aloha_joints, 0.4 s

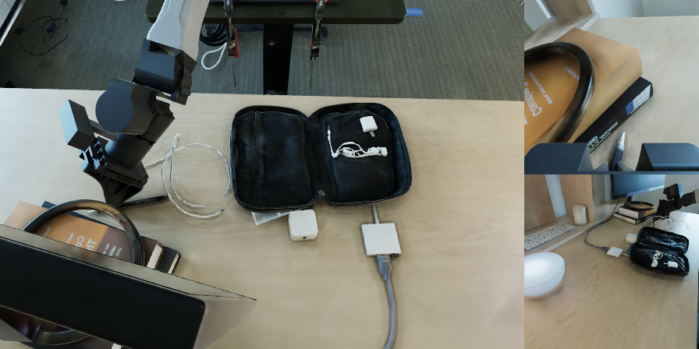R joints -22 169 139 -2 23 33, 638 -305 15, 58 -65 -49, -81 -51 -29, 10. Camera 862 -41 565, -46 0 -89, -1 100 0
[-0.383, 2.944, 2.426, -0.043, 0.398, 0.579, 0.13]

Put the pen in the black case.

[-0.392, 2.859, 2.384, -0.073, 0.390, 0.565, 0.00]
